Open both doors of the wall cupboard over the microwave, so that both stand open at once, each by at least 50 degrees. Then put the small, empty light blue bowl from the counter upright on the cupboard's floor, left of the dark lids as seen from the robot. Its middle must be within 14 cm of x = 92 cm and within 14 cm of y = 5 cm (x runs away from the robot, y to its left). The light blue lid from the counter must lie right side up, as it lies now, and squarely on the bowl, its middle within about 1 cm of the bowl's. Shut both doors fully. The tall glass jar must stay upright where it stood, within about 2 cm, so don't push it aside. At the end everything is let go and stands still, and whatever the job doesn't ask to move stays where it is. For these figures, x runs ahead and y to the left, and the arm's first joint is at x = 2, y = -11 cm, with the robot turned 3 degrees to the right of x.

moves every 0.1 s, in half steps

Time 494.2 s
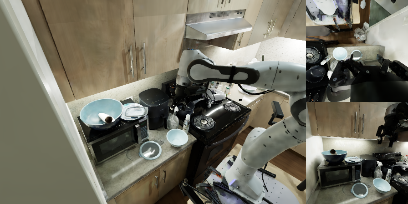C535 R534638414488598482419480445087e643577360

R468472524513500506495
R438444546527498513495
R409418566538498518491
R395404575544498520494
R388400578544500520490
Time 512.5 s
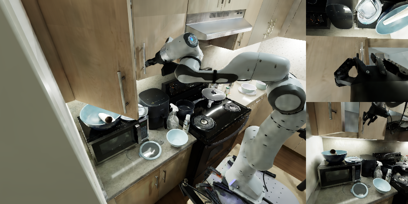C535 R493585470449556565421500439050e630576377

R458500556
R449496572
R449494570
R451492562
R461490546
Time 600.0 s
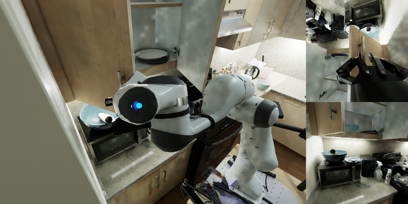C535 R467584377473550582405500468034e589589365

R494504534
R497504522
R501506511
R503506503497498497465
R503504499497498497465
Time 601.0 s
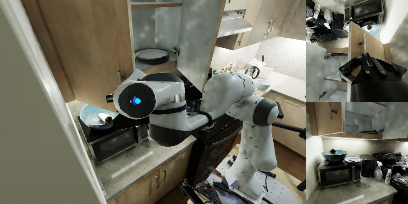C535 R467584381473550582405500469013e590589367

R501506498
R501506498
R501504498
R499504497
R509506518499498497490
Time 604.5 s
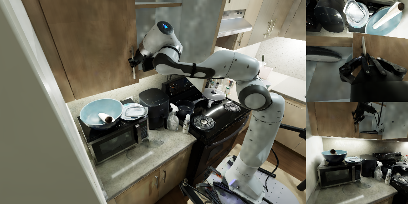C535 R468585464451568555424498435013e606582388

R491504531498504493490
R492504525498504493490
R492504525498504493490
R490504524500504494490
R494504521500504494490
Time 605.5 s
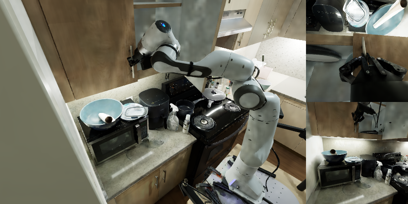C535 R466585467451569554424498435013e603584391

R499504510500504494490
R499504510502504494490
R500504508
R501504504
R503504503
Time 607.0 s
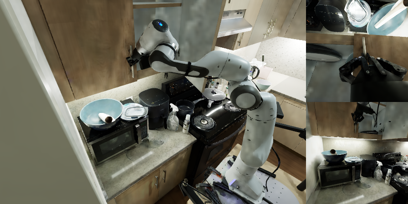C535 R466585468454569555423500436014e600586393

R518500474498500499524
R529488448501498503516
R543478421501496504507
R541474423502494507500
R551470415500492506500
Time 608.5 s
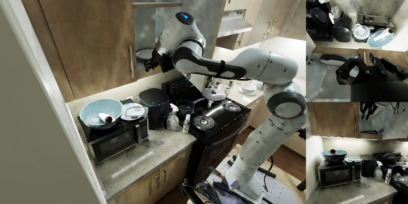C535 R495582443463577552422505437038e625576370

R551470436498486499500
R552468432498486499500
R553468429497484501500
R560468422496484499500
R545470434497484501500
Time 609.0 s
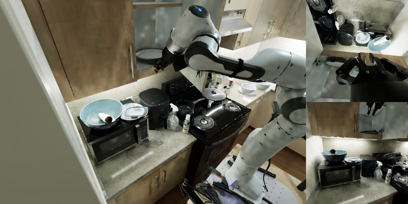C535 R508579434466580549423507436038e633576362

R548468431497484501500
R551470430497482501500
R556468425496482501500
R543470436497484501500
R545468434497484501500
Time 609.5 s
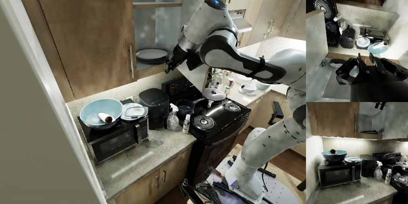C535 R520576425469583547425509435038e641577357

R548470431496482501500
R555470425496480501500
R540472437497482503500
R545474443498480506500
R553478445498478506500
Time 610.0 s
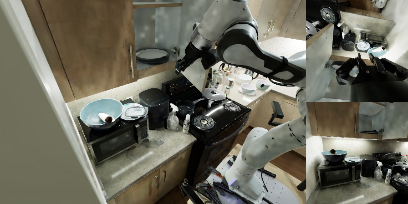C535 R531574417471585544426510433038e647579353

R558482447496478505500
R568486456498474508500
R574490464501472511500
R570494469500472513500
R571502480502470515500
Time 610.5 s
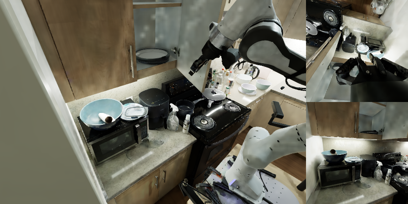C535 R548574414468586540432509428038e661583349

R570506490502468520500
R570510498506468523500
R565510507507466525500
R559512512508464528500
R556512515510464530500
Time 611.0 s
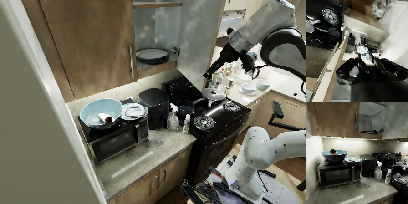C535 R566579418460584536440505420038e678592347

R536504507509470526500
R535502509511470526500
R538500512513470527500
R549500519514470529500
R537494516513474527500
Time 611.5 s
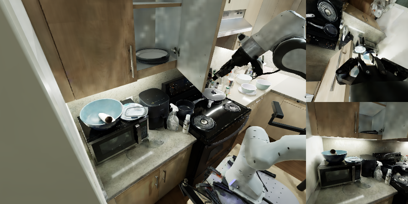C535 R579584422449581530449500414038e691603347

R540492521515474528500
R541490529515474528500
R547492538515472528500
R540488554515476526500
R529482568514478523500
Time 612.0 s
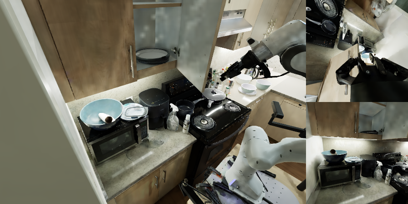C535 R590588429441576526457498410038e700613350

R517476574514482521500
R502468582514486517500
R493462584512490514500
R488456578512492514500
R484452572513492512500
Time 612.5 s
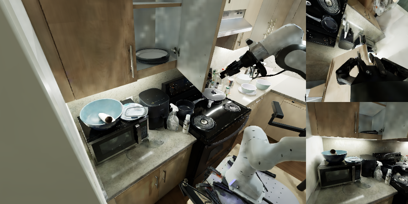C535 R596592443437574524462497408038e703615357

R483450555513494512500
R472448544513494512500
R464448535514494510500
R461448532514494510500
R461450532512496510500
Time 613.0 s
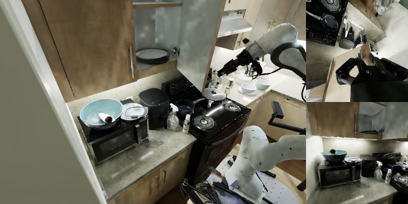C535 R593592448437574524463497407038e702612360

R461450530511496512500
R463450531511496512500
R464450529511496512500
R466450527511496512500
R471450525511496512500
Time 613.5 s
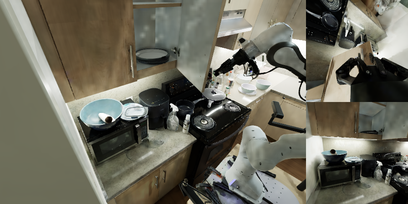C535 R590592450437574524463498407038e700610362

R476450522510496514500
R479450521510496514500
R481450519510496514500
R480450517510496514500
R480450517510496514500
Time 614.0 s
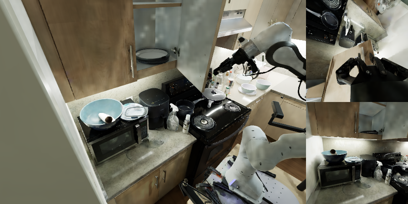C535 R589590451436572525463498407038e700609362

R483458514509496511500
R489472509506496506500
R494486505
R497494501
hold
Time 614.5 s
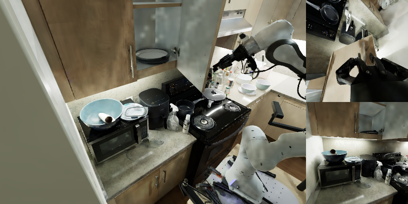C535 R587585453433569526464501407038e700608364

hold
R501502496
R501502496
R501502496
R501502496
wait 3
R489504501
R475504505
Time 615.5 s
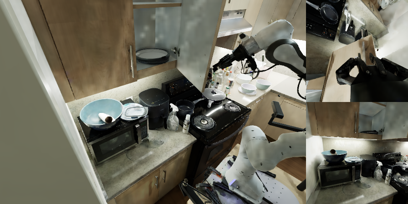C535 R587585453432569526465500406038e700608364

R469504507
R462502507
R469502505
R477500501
R485500500499500502462
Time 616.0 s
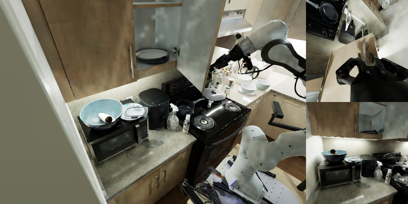C535 R583586454433570526465501407036e698606365

R490498499499500502462
R490496497499500502465
R492498498499500502475
R492498498499500502484
R496498501499502502488
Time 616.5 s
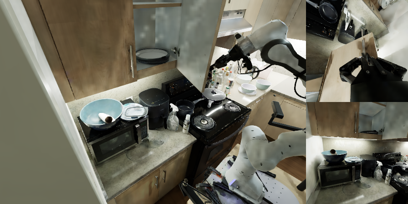C535 R582586453433569526465501406012e698606365

R496498501499502502488
R496498501499502502488
R496498501
R496498501
R496498501
hold
R480498496501504503490
R463498493501506503490
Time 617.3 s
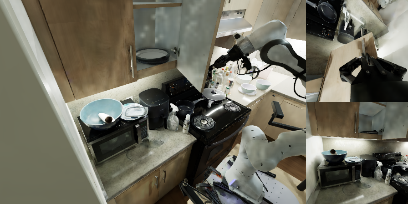C535 R580586453432569525464499407012e697605366

R437498487503510503490
R417498485505514504490
R412498486506514502490
R407498488506514502490
R408498493504514499490
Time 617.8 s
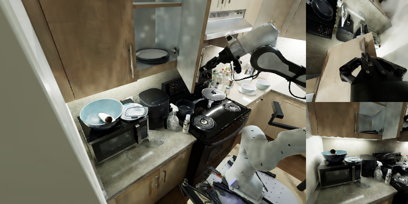C535 R566586449432567531457498410012e694601366

R415498497504514499490
R411498502504514499490
R410498506506514500490
R414498507506514500490
R412496513506516500490
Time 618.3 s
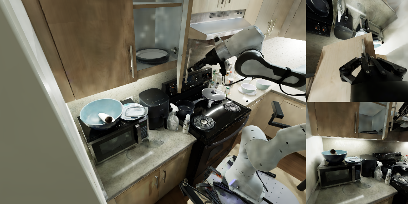C535 R548586449433564538450499413012e685593367

R411496517504516499490
R417496518504516499490
R415496524503516499490
R412496527503516497490
R416496528503516497490
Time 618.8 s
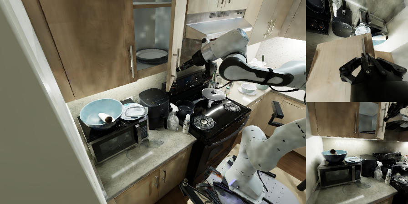C535 R532586451435562544443498418012e673585368

R412496536505516497490
R409496539505516497490
R414496541505516497490
R412496546505516497490
R409496551505516497490
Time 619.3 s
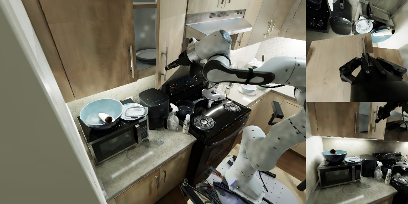C535 R519586455438560550437498423012e660580370

R415496551504516499490
R413496559504516499490
R412496563504516499490
R415496564505516497490
R416496570505516497490
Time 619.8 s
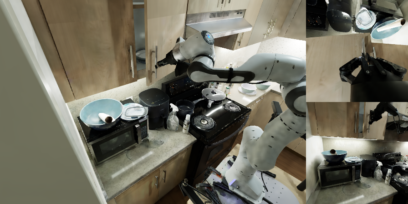C535 R503586464442558557429499429012e643576374

R417496573504516499490
R421496572504516499490
R440496559504512499490
R448496553505512497490
R456496547505512497490
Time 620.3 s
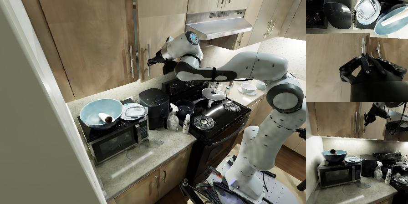C535 R492586473446557562424498435012e630576378

R460496542505512497490
R466496536503510497490
R471496533503508497490
R477496528501504496490
R479496527
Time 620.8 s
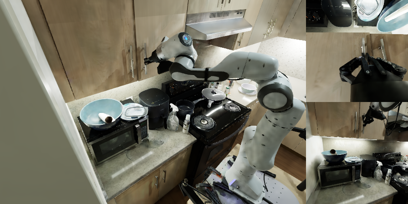C535 R488586477448555565421499438012e624577380

R480496525
R483496522
R485496522
R485496522
R488496519
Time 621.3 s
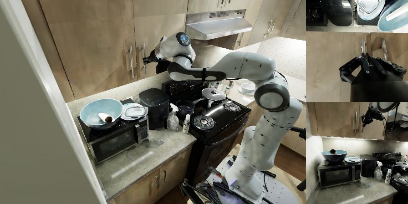C535 R486586479448555566421499439012e621577381

R488496519
R488496519
R488496519
R488496519
R488496519
R488496519
R488496519
R488496519
R488496519
R488496519
R488496519
R488496519
R495498509499500496538
R503500499499500496538
R520494477499500496537
R542492459499502496528
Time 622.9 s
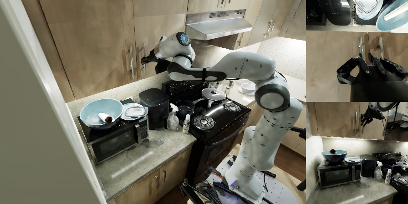C535 R485584476447554565422499437035e622577381

R552494461498504493519
R572500457499506491511
R582508458497506491500
R581514460495508488500
R573520474495508488500
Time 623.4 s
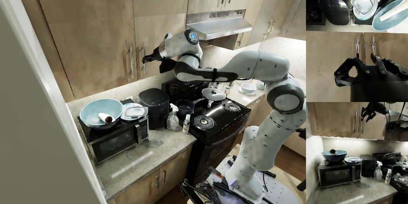C535 R490578466444552565423497436050e630576377

R567522481495508488500
R561524485495508488500
R558526489495508488500
R555524490497508489500
R552524493497508489500
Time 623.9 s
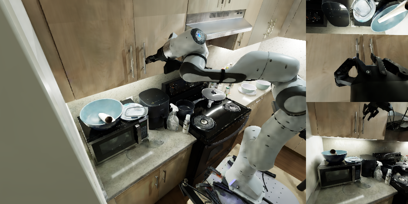C535 R494577460444552565423497436050e636575374

R549524496498508487500
R549524498498508487500
R549524498497508489500
R546524500497510489500
R544526505495510488500
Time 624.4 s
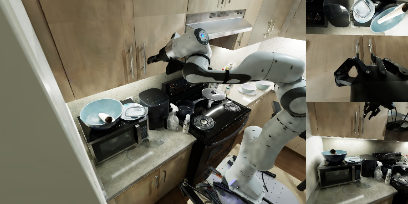C535 R496576457444552565423497436050e638575373

R539526508495510488500
R536526513497508489500
R536528513497508489500
R533528514497508489500
R533526514497508489500
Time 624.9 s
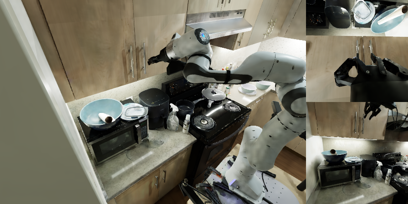C535 R498577457446554565422498437050e639575372

R529520513499506489500
R522512511500504494500
R514506509
R507502504
hold
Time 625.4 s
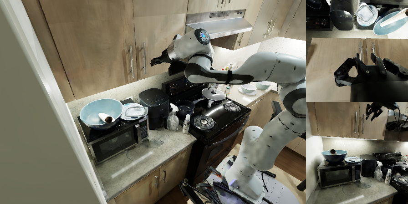C535 R501580459449556566421499439050e640576372

hold
hold
hold
hold
hold
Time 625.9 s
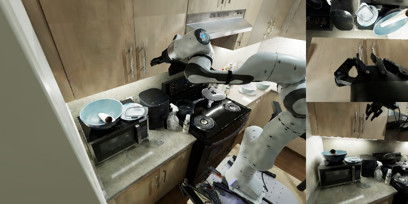C535 R501580459449556566421500439050e640576371

hold
hold
hold
hold
hold
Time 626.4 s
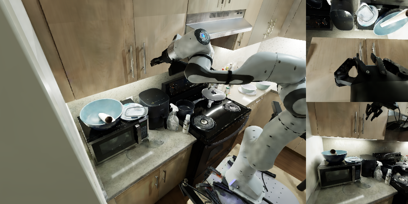C535 R501580459449556566421500439050e640576371

hold
hold
hold
hold
hold
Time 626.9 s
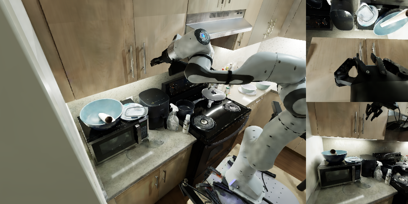C535 R501580459449556566421500439050e640576371

hold
hold
hold
hold
hold
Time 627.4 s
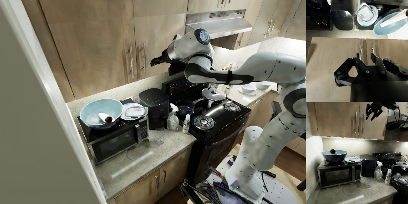C535 R501580459449556566421500439050e640576371

done
